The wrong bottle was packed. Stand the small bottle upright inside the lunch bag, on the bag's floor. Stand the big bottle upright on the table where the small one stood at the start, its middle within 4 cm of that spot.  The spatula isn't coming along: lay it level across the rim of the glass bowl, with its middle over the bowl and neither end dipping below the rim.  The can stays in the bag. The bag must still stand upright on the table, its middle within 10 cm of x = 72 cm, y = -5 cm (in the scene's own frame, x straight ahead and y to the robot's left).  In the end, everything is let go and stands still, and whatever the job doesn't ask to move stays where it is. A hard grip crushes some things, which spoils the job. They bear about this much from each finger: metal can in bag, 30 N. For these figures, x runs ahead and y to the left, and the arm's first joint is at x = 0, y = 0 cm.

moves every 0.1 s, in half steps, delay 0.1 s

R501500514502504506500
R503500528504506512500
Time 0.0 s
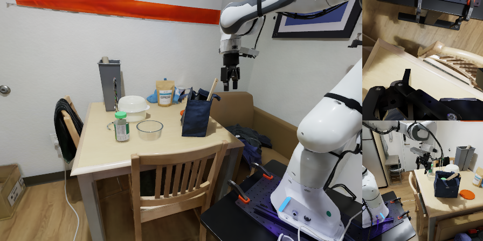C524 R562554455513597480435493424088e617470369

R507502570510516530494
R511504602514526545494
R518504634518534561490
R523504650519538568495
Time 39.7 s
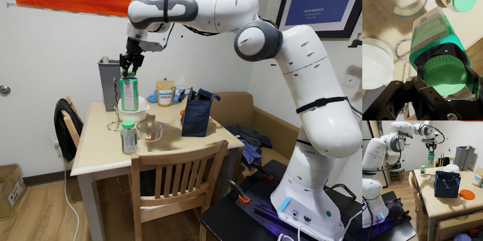C524 R436547469474596509456496410058e557500402

R430568500510508500490
R458580507510508500490
R480572507510508500490
R492560506509506498490
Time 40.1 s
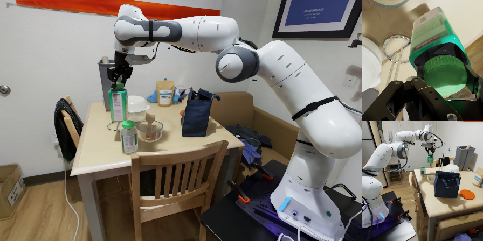C524 R425561468474596509455496411058e547515405

R500530500509506498490
R505506496509506498490
R505490496509506498490
R508482494508504497490
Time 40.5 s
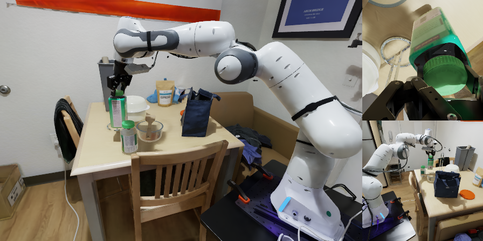C524 R423569469473596510455496411058e546516405

R509480496508504497490
R509480496508504497490
R508482494506504498490
R508490494
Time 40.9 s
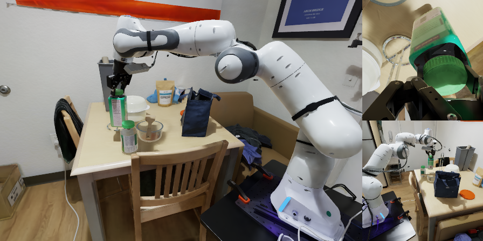C524 R423568468474596512454498411058e547515404

R508500497
R507506502
R504508505
R502504506
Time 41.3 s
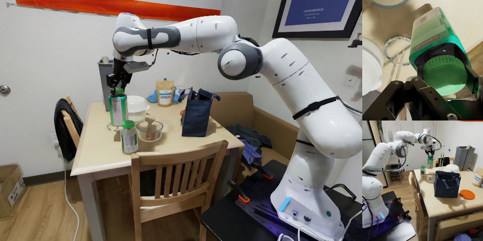C524 R424567467474596513453499411058e548512403

R498502504
R496498501
R496498501
R496498498
R497498500
R497498500
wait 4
R498528501
R497558500
R497564500
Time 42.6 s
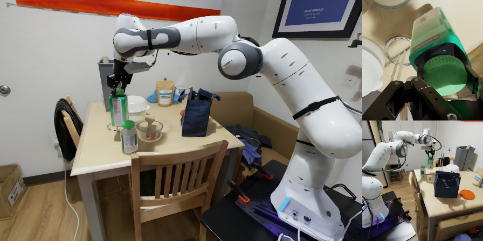C524 R425568468474596514453500412058e548512403

R499582498
R500582497
R502578499
R503558498
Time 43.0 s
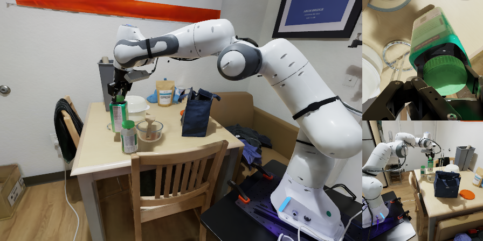C524 R424578468474596514453500412058e547513403

R503550498
R500542497
R500540497
R500538497
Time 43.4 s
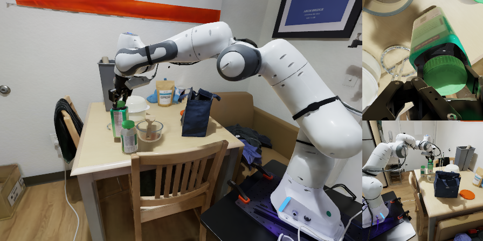C524 R425584468475596514453500412058e547513403

R500536497
R499534498
R498532497
R498532497
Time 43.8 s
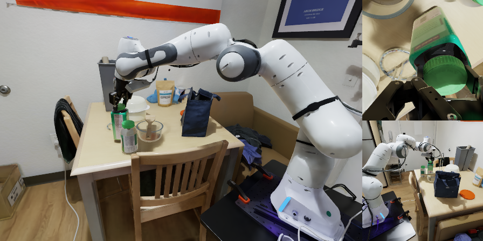C524 R425588468475596514453500412058e547514403

R498530497
R498524497
R499518498
R499514498
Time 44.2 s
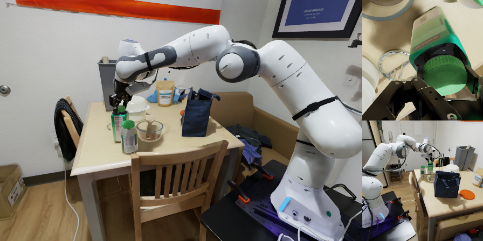C524 R425590468475596514453500412058e547514403

R499512498
R499512498
R499508498
R499504498
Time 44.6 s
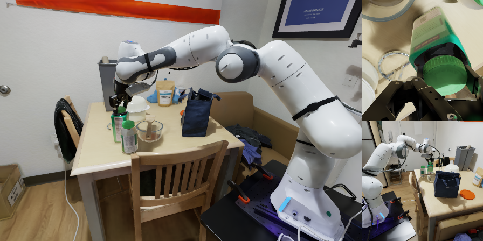C524 R425592468475596514453500412058e546514403

hold
hold
hold
R499500498500500500522
R499500498500500500522
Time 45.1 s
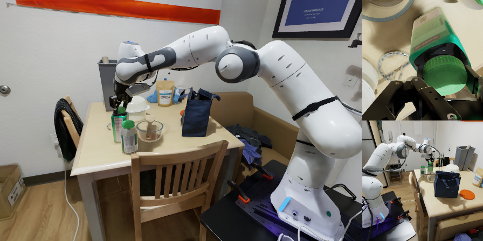C524 R425592468475596514453500412058e546515403

R499500498500500500522
R500500497500500500516
R500502497499500498508
hold
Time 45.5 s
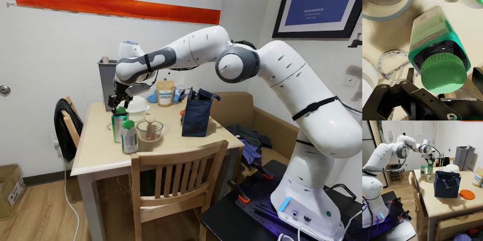C524 R424592468474596514453500412080e546515403

hold
hold
hold
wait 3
R502492499
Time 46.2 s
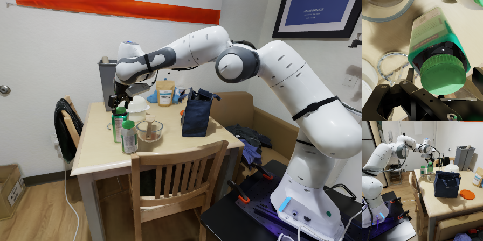C524 R425592468475596514453500412080e546515403

R502484499
R508462497
R515442494
R530426477496506498500
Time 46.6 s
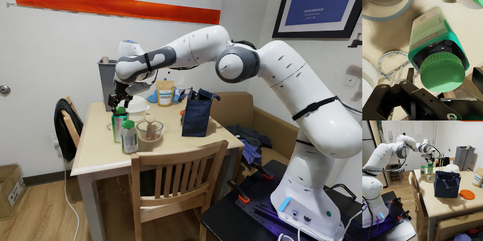C524 R424590468475596514453500412080e547514403

R546418461494512495500
R570440423488530487505
R590468390483546478505
R599490381482552473506
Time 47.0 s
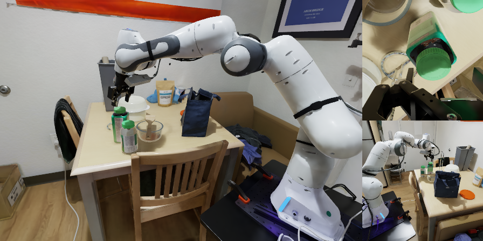C524 R428580462478597511447498415083e549508400

R599502386482552473500
R586504418489542478500
R572504446491534484500
R554502475496522491500
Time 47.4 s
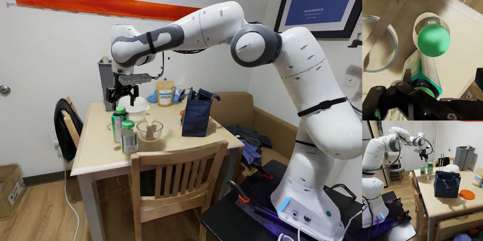C524 R438580446492600506431498428086e552501394

R540500490499516496500
R530498497500510497500
R523498498502508499500
R520496497502506499500
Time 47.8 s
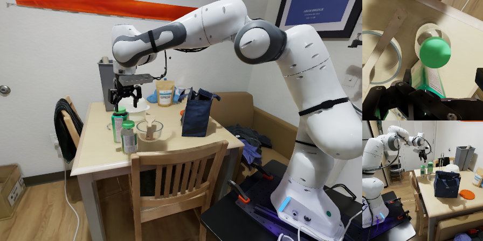C524 R441581444495600504427499432086e553498393

R519496498502506499500
R516496498
R510496500
R506498501
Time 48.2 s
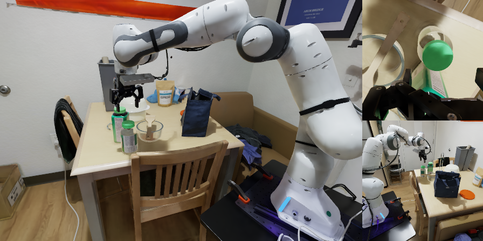C524 R443580443496600504425500434086e555497392

hold
R495504504
R495504504
R495502504
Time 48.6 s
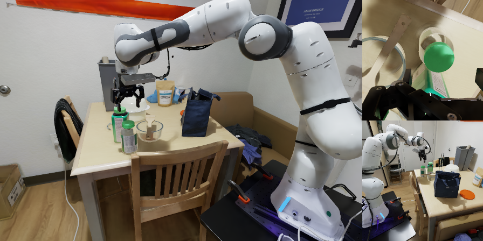C524 R444580443496600505425500434086e555496392

R495502504
R495500504
R497500502
R497500502
R497500502
R495530504
R492558503
R492576503
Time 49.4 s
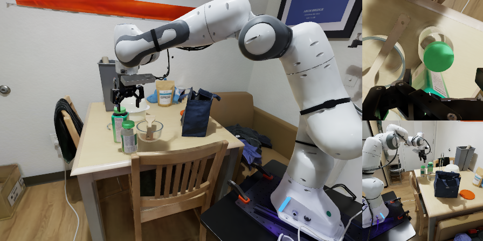C524 R444581443495600505425500434086e555496392

R494568502
R496560501
R497548500
R497540500
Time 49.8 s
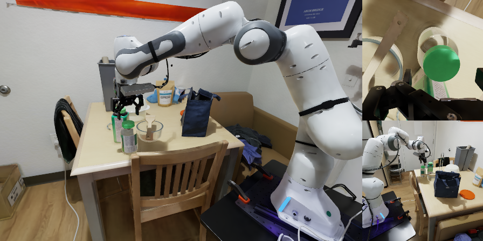C524 R443591444496600505425500434086e553499392

R499536498
R498532497
R498528497
R498526497
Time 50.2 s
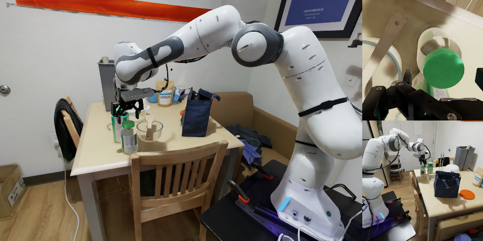C524 R443596444496600505425500434086e552500393

R499526498
R499526498
R499522498
R499516498
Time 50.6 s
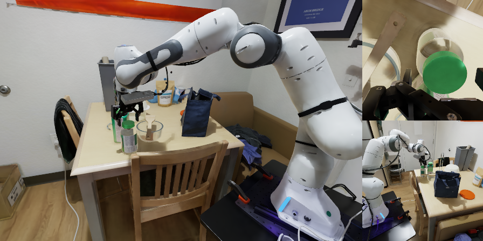C524 R442598444496600506425501434086e551501393

R499510498
R499506498
R499504498
R499504498
R499504498
R499504498
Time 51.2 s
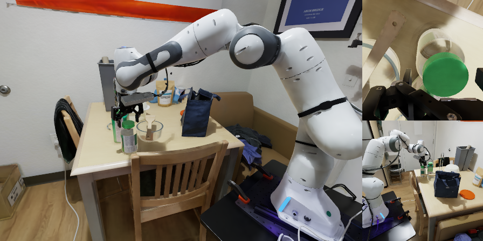C524 R442600444496600506425501434086e551502393

hold
hold
hold
hold
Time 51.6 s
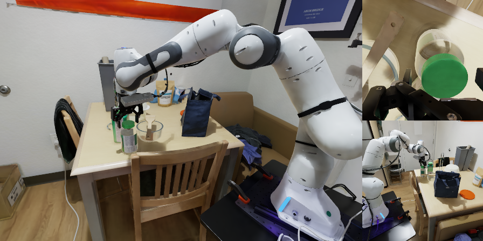C524 R442600443496600505425500434086e551502393

hold
hold
hold
hold
R500498500500498500460
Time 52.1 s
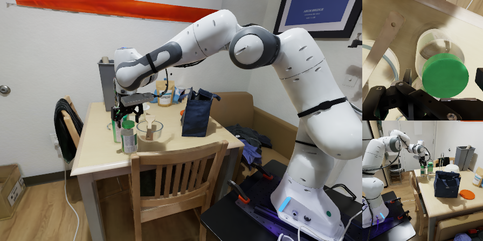C524 R442600443496600505425500434086e551502393

R500498500500498500460
R500498500500498500460
R500498500500498500460
R500498500500498500460
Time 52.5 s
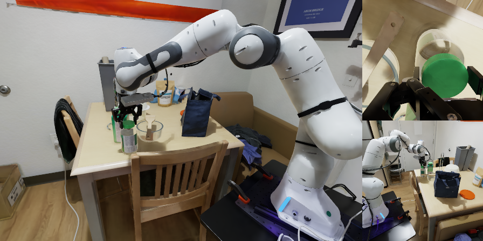C524 R442600443496600505425500434063e551502393

R500498500500498500460
R500498500500498500460
R500498500500498500460
hold
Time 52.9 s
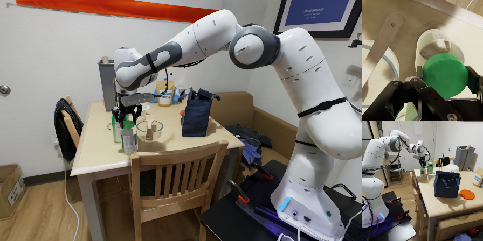C524 R442600443496600505425500434059e551502393

hold
hold
hold
R502486499
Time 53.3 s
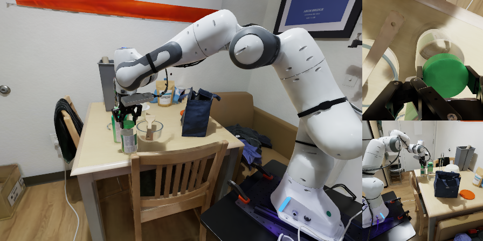C524 R442600443496600505426500433059e551502393

R502472499
R503432498
R505398494
R511364492
R516344491
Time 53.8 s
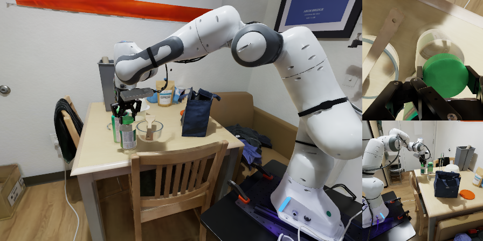C524 R441592443494600505426499433059e552500393

R532344503
R548352517
R579370546
R604384569
